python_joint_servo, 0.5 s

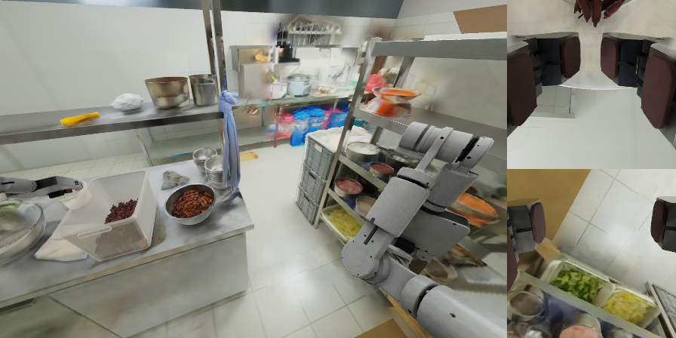R joints 154 -106 -63 -98 121 -142 -12, 360 -452 60, 1 -1 -100, 66 75 0, 101. L joints 16 25 138 45 -63 -54 -4, 748 971 66, 67 36 -65, -47 88 0, 29. Torso joints 265. Base. Camera 54 -1 682, 82 1 -58, 0 -100 -1
right.servo_j([2.679, -1.859, -1.097, -1.712, 2.111, -2.470, -0.201])
right.gripper.move(0.101)
left.servo_j([0.276, 0.429, 2.409, 0.779, -1.101, -0.949, -0.069])
left.gripper.move(0.029)
torso.move(0.265)
base.move(0.000, 0.000, 0.000)

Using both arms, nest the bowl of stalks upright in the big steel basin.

left.servo_j([0.279, 0.413, 2.408, 0.816, -1.098, -0.962, -0.091])
left.gripper.move(0.014)
base.move(0.000, 0.000, 0.001)
